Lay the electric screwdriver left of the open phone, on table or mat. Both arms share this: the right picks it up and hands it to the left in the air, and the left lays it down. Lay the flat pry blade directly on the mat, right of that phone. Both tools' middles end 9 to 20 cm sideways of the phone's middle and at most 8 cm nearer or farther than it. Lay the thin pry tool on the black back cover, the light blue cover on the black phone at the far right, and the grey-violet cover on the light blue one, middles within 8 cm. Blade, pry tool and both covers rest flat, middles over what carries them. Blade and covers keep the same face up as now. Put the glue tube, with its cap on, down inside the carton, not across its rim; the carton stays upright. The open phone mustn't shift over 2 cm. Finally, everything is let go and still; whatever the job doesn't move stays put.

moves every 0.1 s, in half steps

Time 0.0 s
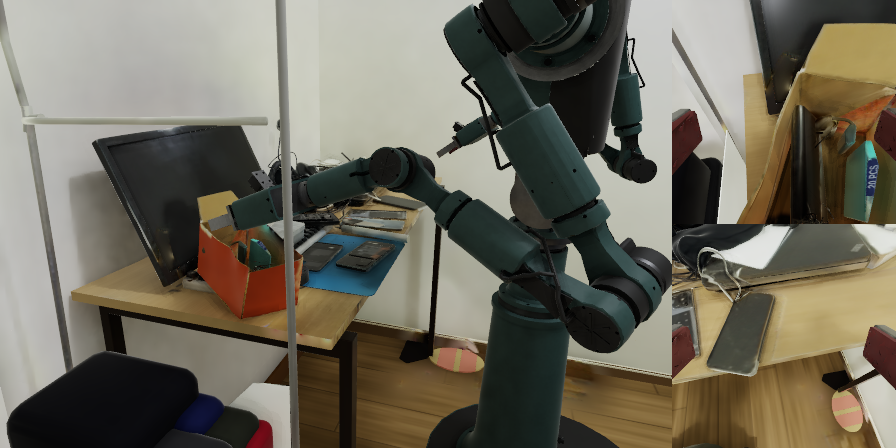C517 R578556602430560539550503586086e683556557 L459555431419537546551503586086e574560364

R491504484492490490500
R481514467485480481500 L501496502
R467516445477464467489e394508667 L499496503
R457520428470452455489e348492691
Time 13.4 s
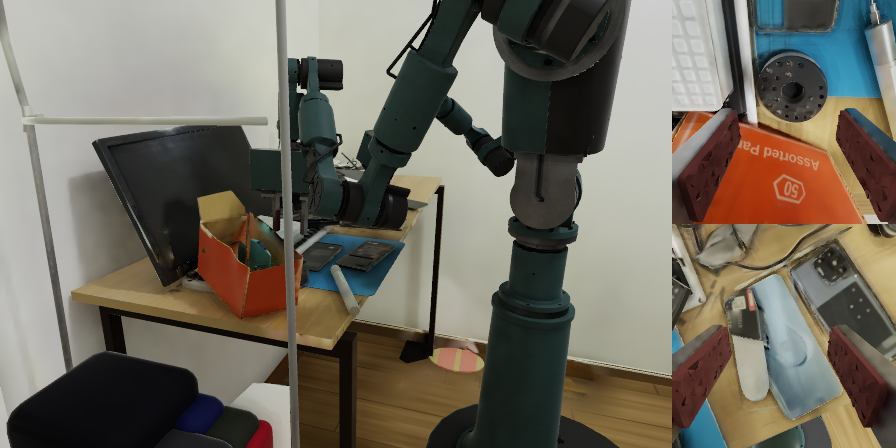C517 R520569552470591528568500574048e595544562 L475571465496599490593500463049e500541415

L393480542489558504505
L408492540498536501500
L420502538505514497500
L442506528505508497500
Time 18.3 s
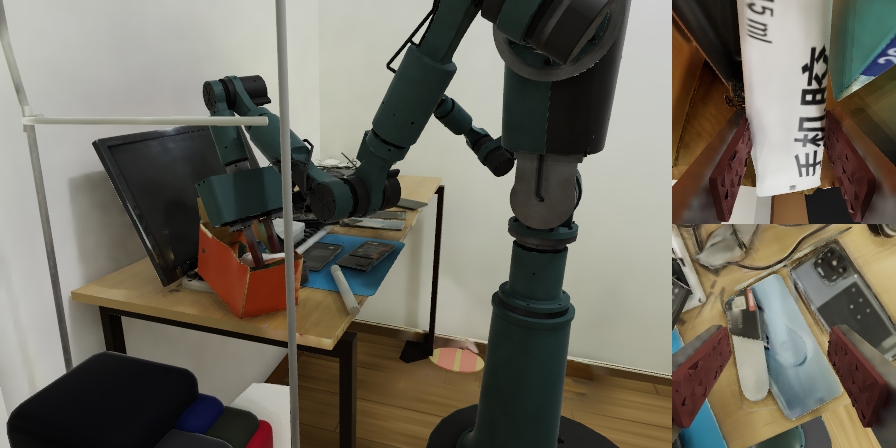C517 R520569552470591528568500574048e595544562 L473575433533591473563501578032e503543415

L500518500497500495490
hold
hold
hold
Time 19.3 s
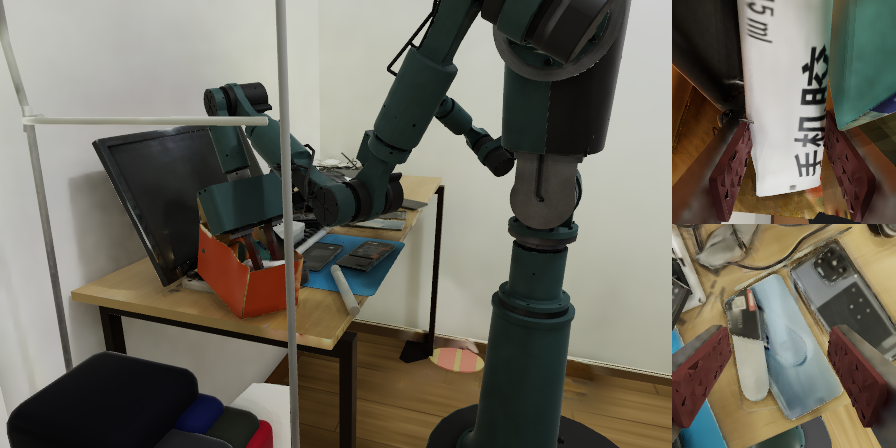C517 R520569552470591528568500574048e595544562 L472578433531592475563500578032e504544414

L500508500503500505490
L500508500503500505490
L500500500500500500490
L500500500500500500490
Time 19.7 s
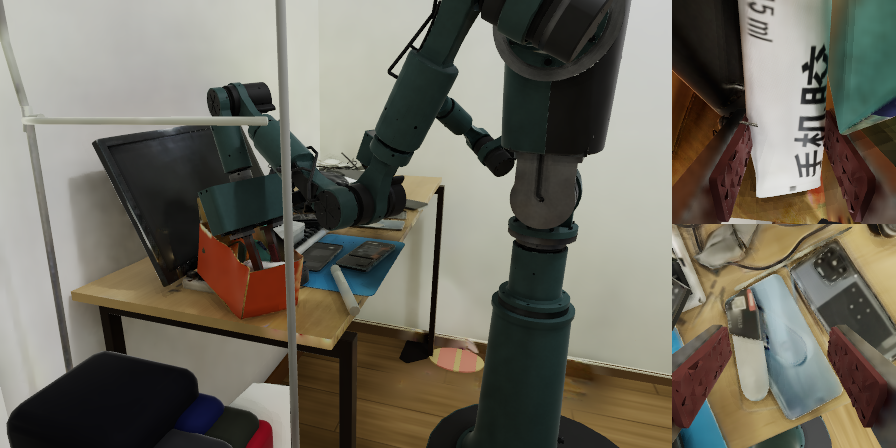C517 R520569552470591528568500574048e595544562 L472578433528593476564501577032e505545413

L500500500
L500498500
L500496500
L499496503
hold
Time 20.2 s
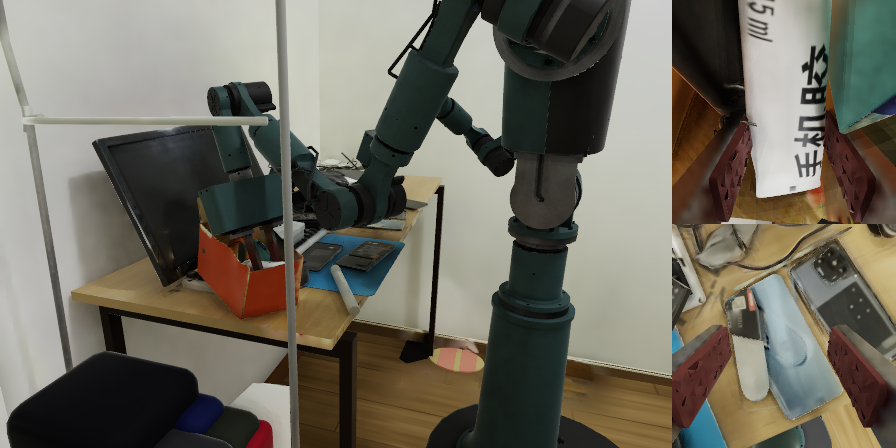C517 R520569552470591528568500574048e595544562 L472578433528593476563501577032e505545413

hold
hold
L500500500500500500514
L500500500500500500506
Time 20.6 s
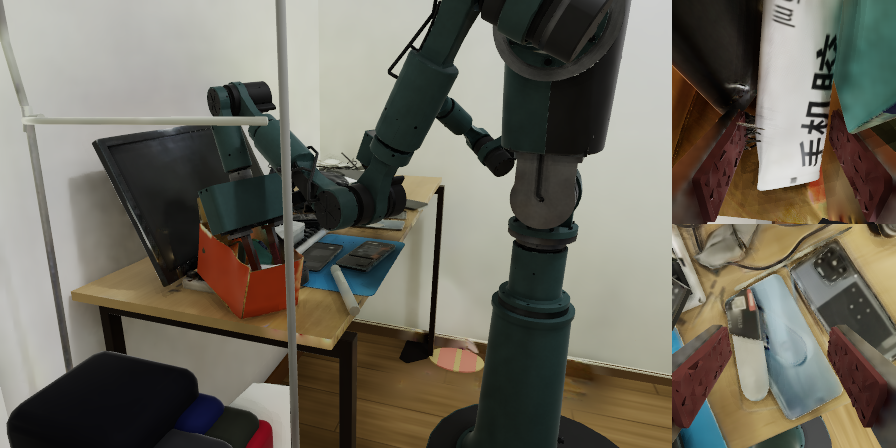C517 R520569552470591528568500574048e595544562 L472578433528593476563501577040e505545413

hold
hold
hold
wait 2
R486518492491492489500 L500480500
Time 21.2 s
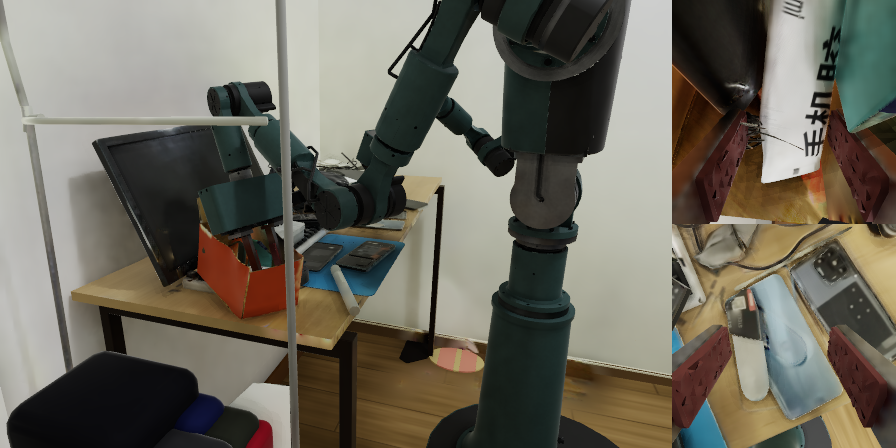C517 R520570552472592526567499574048e594543562 L472577433528593476563501577038e505544413

R472534483482484476500 L500462500
R460558477473478467500 L501446502
R450578473470474462500 L503434501
R466566485484486479500 L505446502518502520500
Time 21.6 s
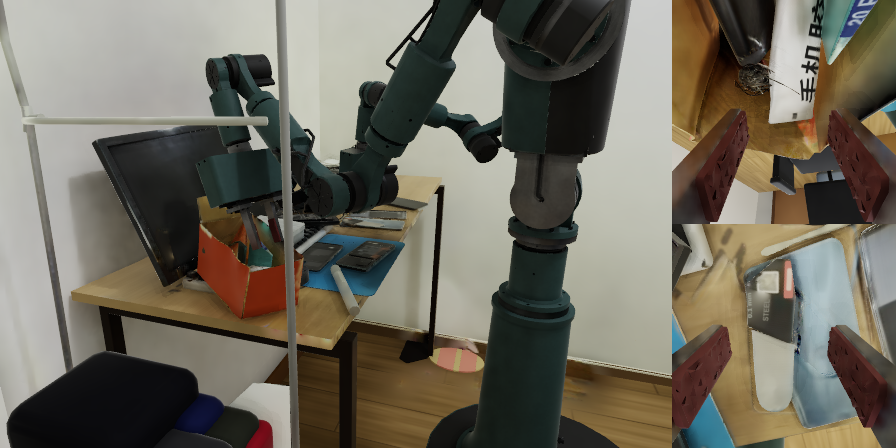C517 R512583548491599506554500584048e586535561 L472565433525594479563501578038e503542416

R483548494 L507460505536502540500
R494528497 L513470502543502549500
R499506498 L514472504547504556500
L513480502535504542500
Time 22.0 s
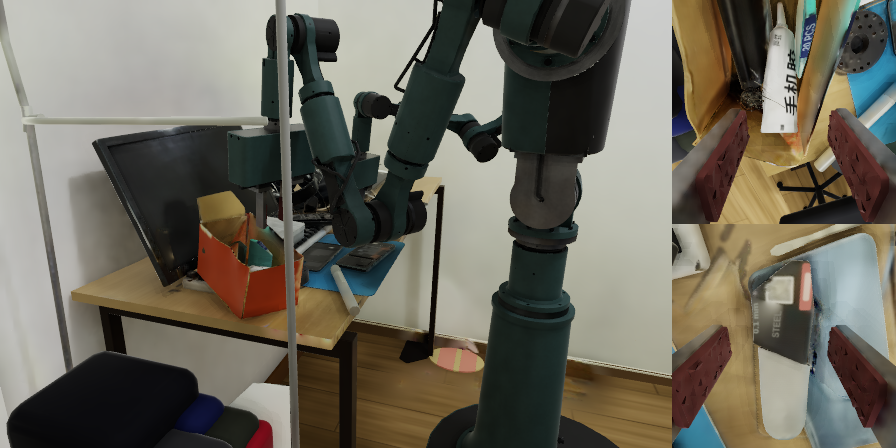C517 R510588547492600505554500584048e585535560 L475558435488599510565500576038e512551410

L509488500524502526500
L504496500511502512500e510514469
Le496504481
hold
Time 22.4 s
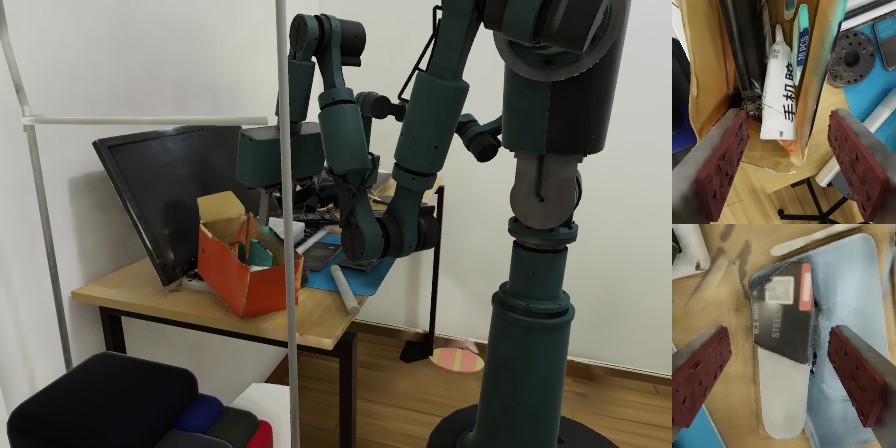C517 R510588547492600505554500584048e585535560 L475557435480596518565500576038e514554405

hold
hold
R500510500
R502522499
R502526499
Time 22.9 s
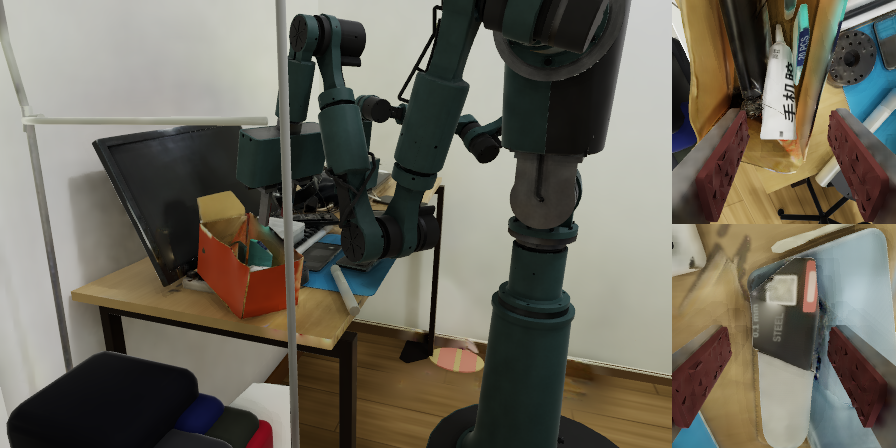C517 R510591547492600505554500584048e586535560 L475557435480596518565500576038e514554405

R502524499499500498500
R502512499499500498473
R500504500500500500473
R500500500500500500487
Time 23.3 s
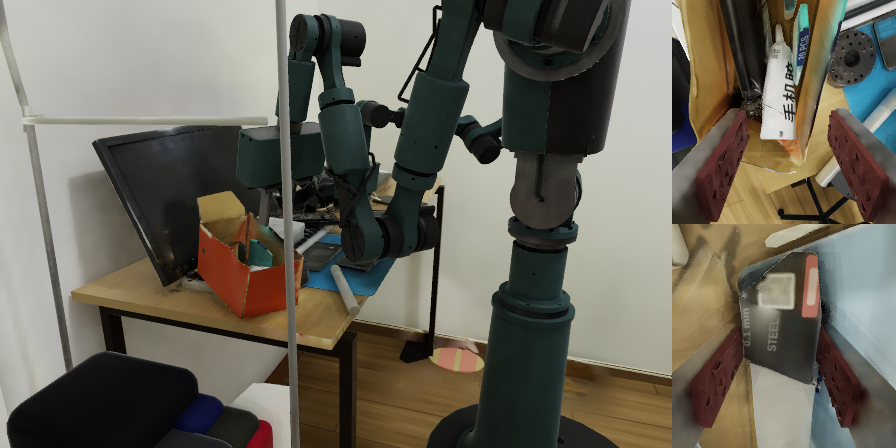C517 R510593547492600505554500584035e586536560 L475557435480596518565500576038e514554405

R500500500500500500487
R500500500500500500487
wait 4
R513486499
R528472496
R533468465500488500490
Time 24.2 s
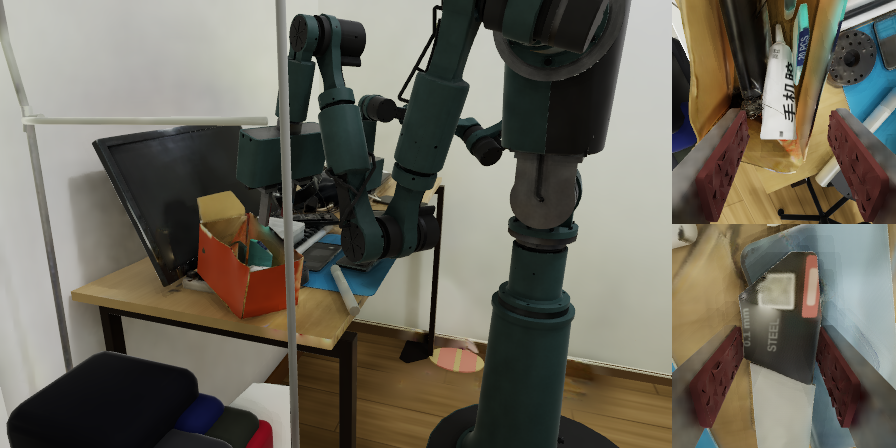C517 R514589545492600505552500585035e587537559 L475557435480596518565500576038e514554405

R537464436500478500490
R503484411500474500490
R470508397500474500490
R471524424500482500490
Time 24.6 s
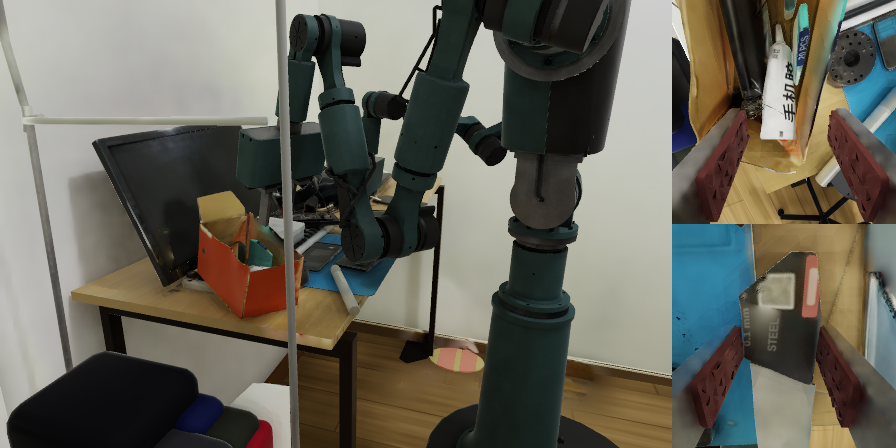C517 R514588526492600503536500593032e586535551 L475557435480596518565500576038e514554405

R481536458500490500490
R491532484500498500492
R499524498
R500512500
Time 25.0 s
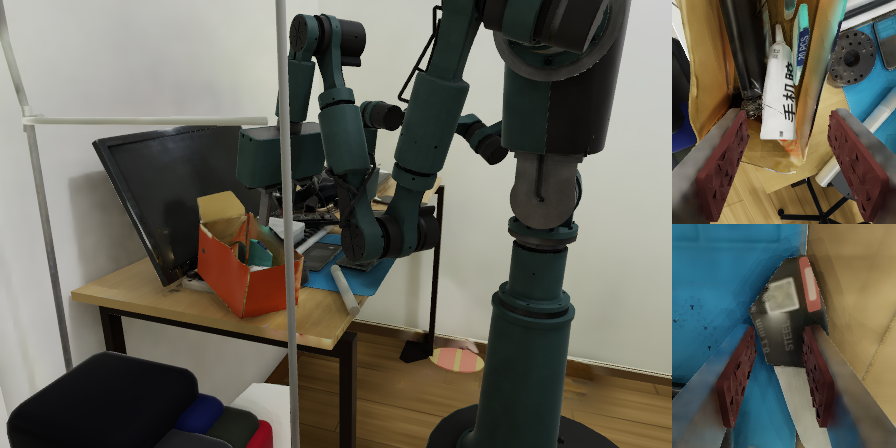C517 R511593523491600503533500594022e585534548 L475557435480596518565500576038e514554405

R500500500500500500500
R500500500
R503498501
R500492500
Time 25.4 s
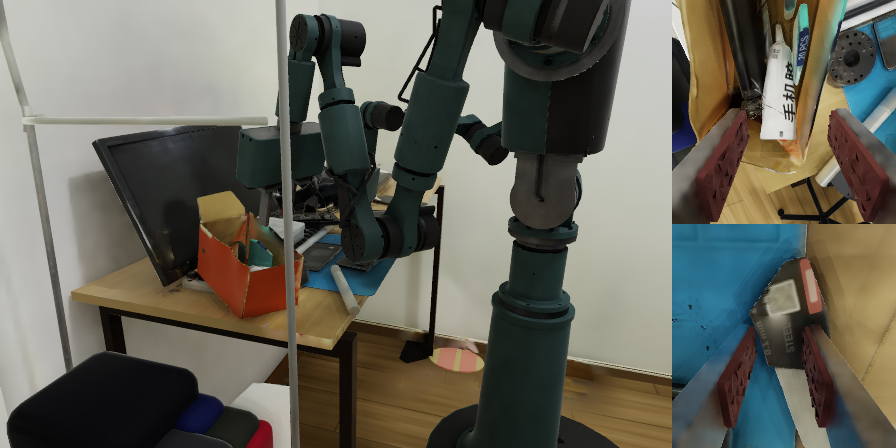C517 R511592522491600503533501594022e585534548 L475557435480596518565500576038e514554405

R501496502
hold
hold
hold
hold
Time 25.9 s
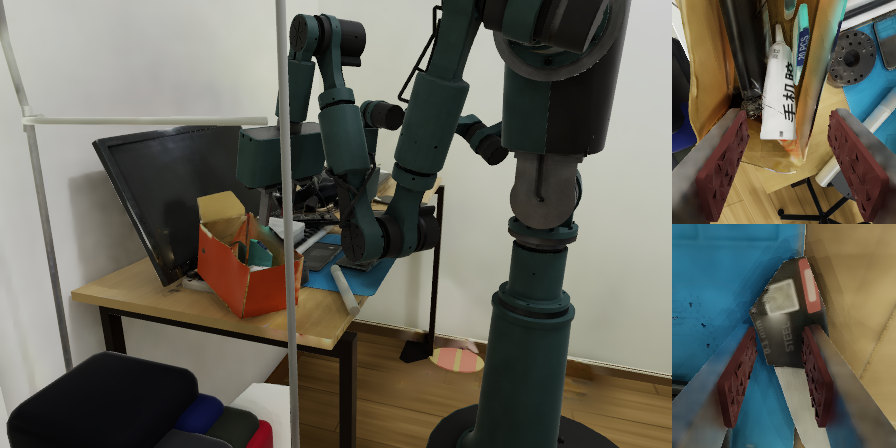C517 R511592523491600503533500594022e585534548 L475557435480596518565500576038e514554405

R502492503501486497512
R506484506501472497512
R506488506500464500519
R507494508500460500516
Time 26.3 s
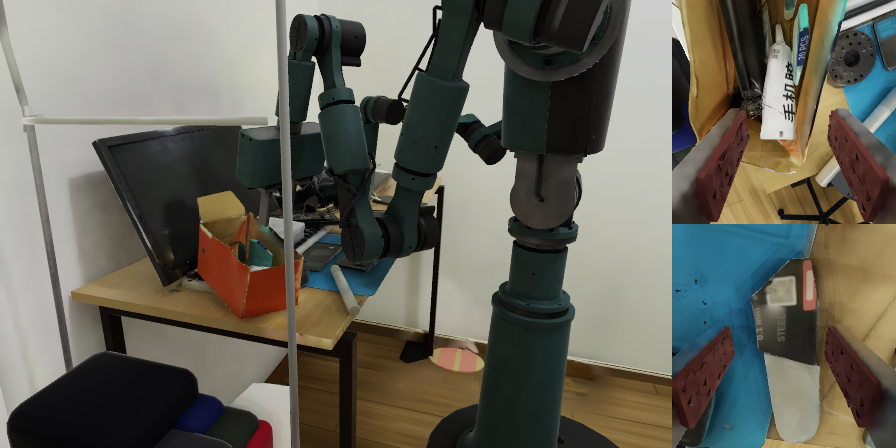C517 R513590524491600501510500599047e585534550 L475557435480596518565500576038e514554405

R506498506500480500500
hold
hold
hold
R500508500
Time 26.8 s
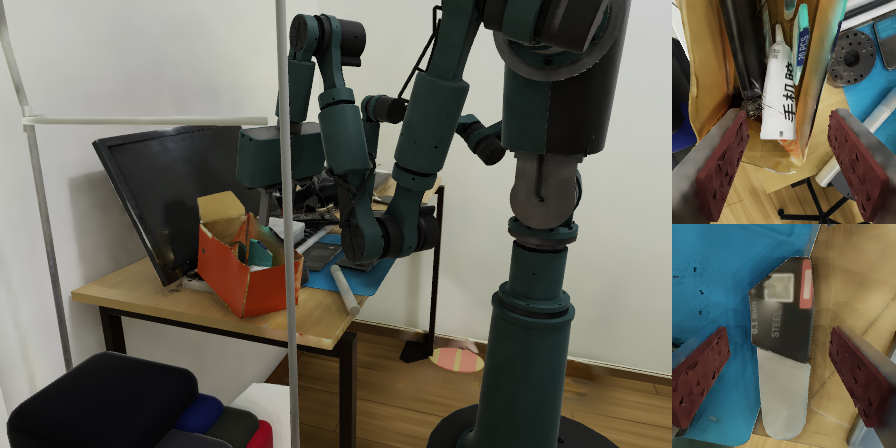C517 R513590524491600500505500600050e585535552 L475557435480596518565500576038e514554405

R500518500500498500500
R500520500
R499520498
R500512500500498500472
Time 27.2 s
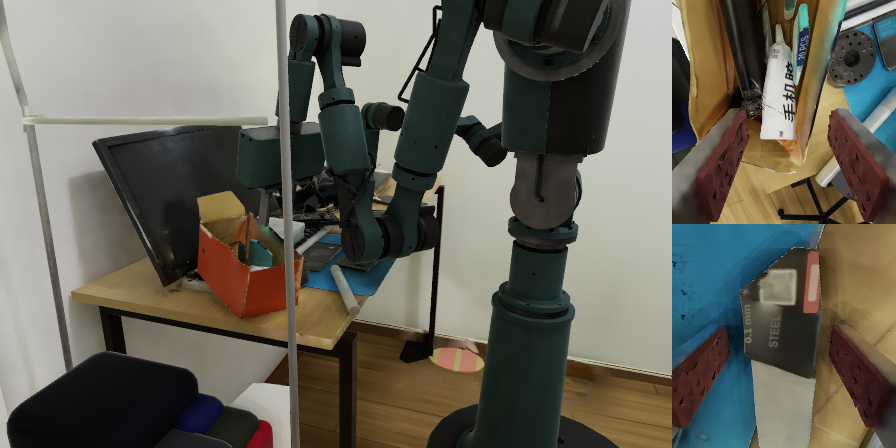C517 R513594524492600500504500600043e586536552 L475557435480596518565500576038e514554405

R500502500500498500472
R500500500500500500487
R500500500500500500487
R500500500500500500487
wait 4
R499490498500502500490
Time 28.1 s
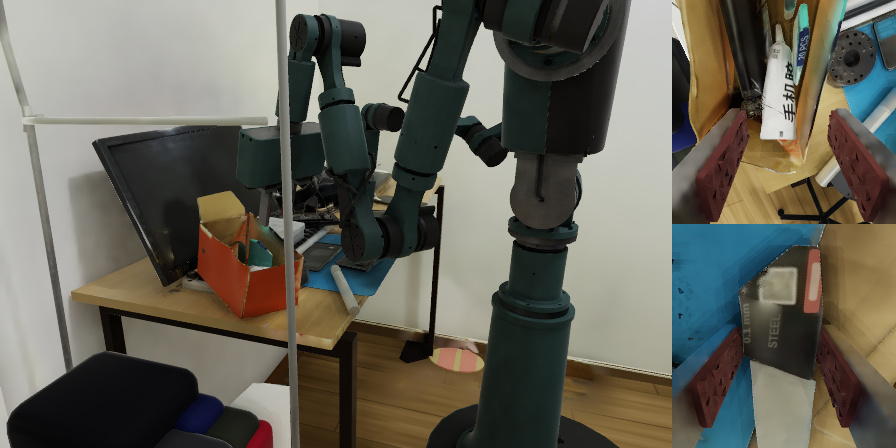C517 R513594524492600501504500600035e586536551 L475557435480596518565500576038e514554405

R498478497500504500490
R494484494501520502490
R493496492501536502490
R496500493498534501490
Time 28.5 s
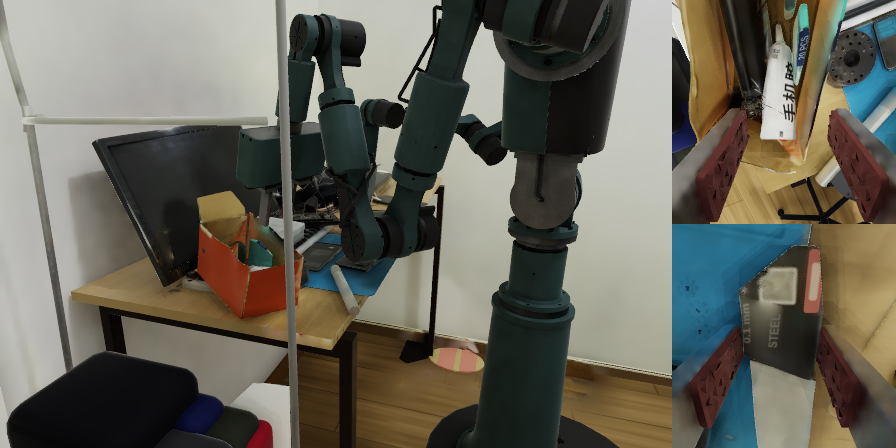C517 R512591523491600502522500597035e585534549 L475557435480596518565500576038e514554405

R496502493498530501490
R496510497500516500490
R498516497
R499510498
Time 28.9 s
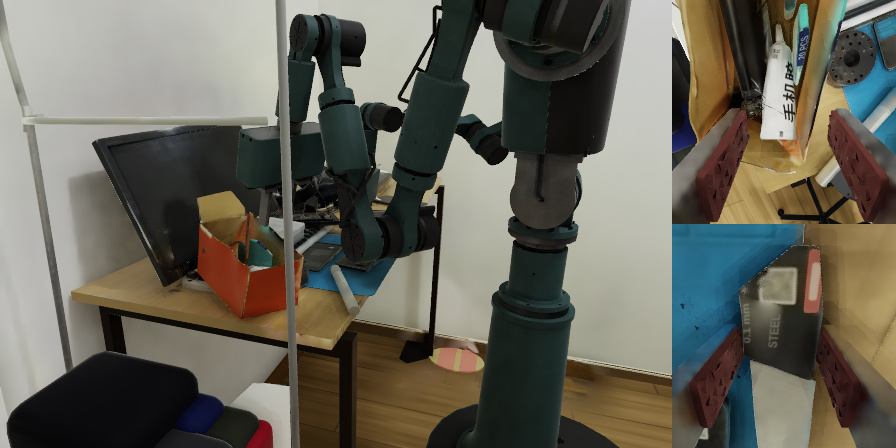C517 R512593523491600503533500594035e585534548 L475557435480596518565500576038e514554405

hold
hold
hold
R500500500500500500514
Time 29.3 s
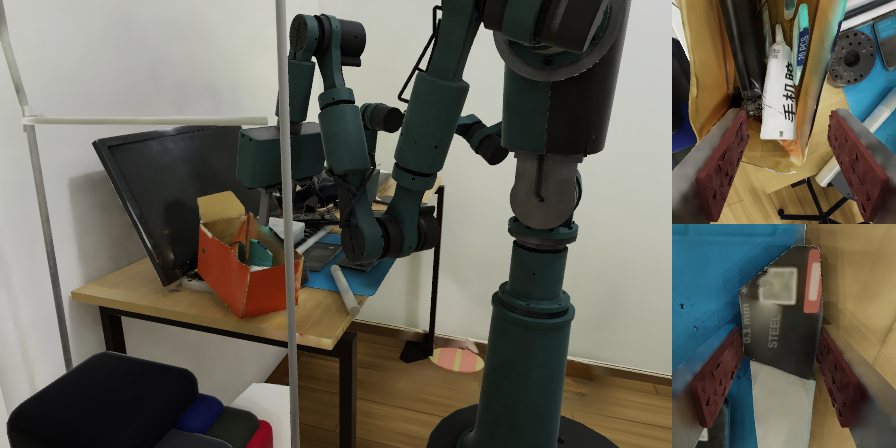C517 R512594523491600503533500594039e585534548 L475557435480596518565500576038e514554405

R500500500500500500513
R500500500500500500505
hold
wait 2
R502484499
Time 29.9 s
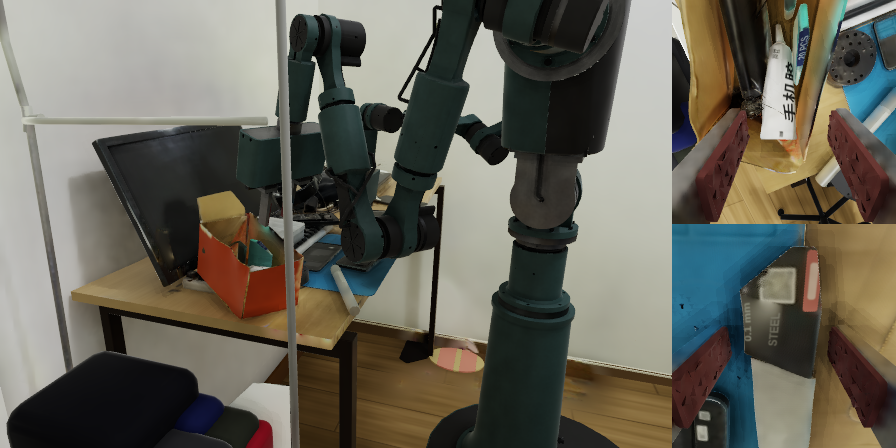C517 R512593523491600503533500595048e585534548 L475557435480596518565500576038e514554405

R500468500
R516462525499498498509
R534460552500496496509
R547482577499494494517
